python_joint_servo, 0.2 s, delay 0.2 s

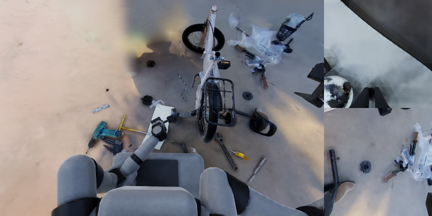R joints 41 79 92 -105 22 12 -83, 380 -531 532, 69 11 -71, 67 -44 59, 89. L joints 12 6 -41 -102 -69 64 -59, 375 -12 29, 19 -13 -97, -88 -46 -11, 6. Camera 89 -34 933, 43 1 -90, 0 -100 -1
right.servo_j([0.715, 1.379, 1.605, -1.825, 0.377, 0.203, -1.449])
right.gripper.move(0.089)
left.servo_j([0.210, 0.110, -0.718, -1.774, -1.205, 1.117, -1.023])
left.gripper.move(0.006)

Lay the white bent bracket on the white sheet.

left.servo_j([0.217, 0.105, -0.714, -1.763, -1.199, 1.098, -1.015])
left.gripper.move(0.016)
